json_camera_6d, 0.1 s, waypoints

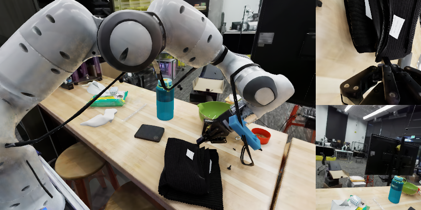R 165 143 656, -68 62 40, -72 -65 -24, 0. Camera 478, -2 -89 -46
{"arm": {"position": [0.165, 0.143, 0.656], "rotation": [-0.111, 0.450, -0.886, -0.725, -0.647, -0.238], "gripper": 0.000}}

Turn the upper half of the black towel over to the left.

{"arm": {"position": [0.165, 0.143, 0.656], "rotation": [-0.115, 0.452, -0.885, -0.727, -0.645, -0.235], "gripper": 0.000}}
